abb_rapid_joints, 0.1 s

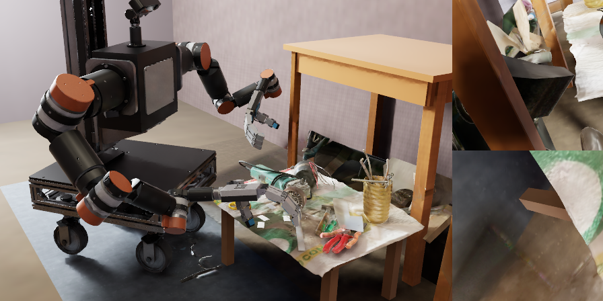R joints 142 -72 -14 64 -59 -64 -56, 572 -258 44, 25 -11 -96, -88 39 -27, 134, tips -102 -37 149, -160 -196 130, -129 -211 129, -102 -232 126. L joints -94 -52 -124 93 -101 -128 -27, 399 485 125, 94 3 -33, 2 -100 -2, 145, tips -104 35 147, -157 205 127, -127 222 126, -95 235 127. Camera 991 -1738 854, -32 88 -34, 94 34 0
T_ROB_R: MoveAbsJ [142.0,-72.2,-14.2,64.1,-58.8,-64.5,-56.4], vmax, fine, tool0;
T_ROB_R: g_MoveTo 134.4;
T_ROB_R: Set_thumb [-102.2,-37.1,148.8];
T_ROB_R: Set_index [-160.3,-195.8,130.2];
T_ROB_R: Set_middle [-129.2,-211.2,129.4];
T_ROB_R: Set_ring [-101.8,-231.7,126.3];
T_ROB_L: MoveAbsJ [-94.4,-51.6,-123.7,92.7,-100.5,-128.3,-26.9], vmax, fine, tool0;
T_ROB_L: g_MoveTo 144.6;
T_ROB_L: Set_thumb [-104.4,35.5,147.2];
T_ROB_L: Set_index [-157.0,204.7,126.9];
T_ROB_L: Set_middle [-127.0,221.8,126.1];
T_ROB_L: Set_ring [-94.7,234.6,126.6];

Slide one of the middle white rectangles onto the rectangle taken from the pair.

T_ROB_R: MoveAbsJ [143.2,-72.0,-15.2,63.2,-60.3,-62.3,-53.7], vmax, fine, tool0;
T_ROB_R: g_MoveTo 134.6;
T_ROB_R: Set_thumb [-102.4,-37.3,148.7];
T_ROB_R: Set_index [-160.4,-196.0,130.1];
T_ROB_R: Set_middle [-129.1,-211.1,129.5];
T_ROB_R: Set_ring [-101.9,-231.8,126.2];
T_ROB_L: g_MoveTo 144.5;
T_ROB_L: Set_thumb [-104.5,35.5,147.2];
T_ROB_L: Set_middle [-126.9,221.6,126.2];
T_ROB_L: Set_ring [-94.6,234.5,126.7];
